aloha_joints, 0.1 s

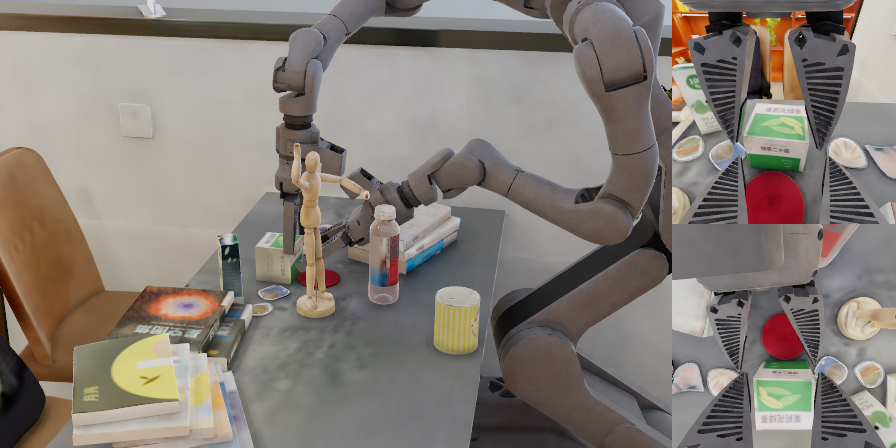R joints 48 -8 -123 -66 8 22 62, 531 6 84, 3 -1 -100, 22 98 -1, 90. L joints 68 -3 30 -124 -4 52 26, 510 0 47, 81 -10 -58, -13 -99 0, 104. Camera 363 1788 845, 5 -92 -38, -100 -5 0
[1.188, -0.044, 0.524, -2.158, -0.064, 0.900, 0.457, 0.86, 0.831, -0.140, -2.153, -1.156, 0.137, 0.391, 1.075, 0.75]

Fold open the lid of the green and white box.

[1.188, -0.044, 0.524, -2.158, -0.064, 0.900, 0.457, 0.87, 0.828, -0.130, -2.160, -1.146, 0.136, 0.393, 1.064, 0.75]
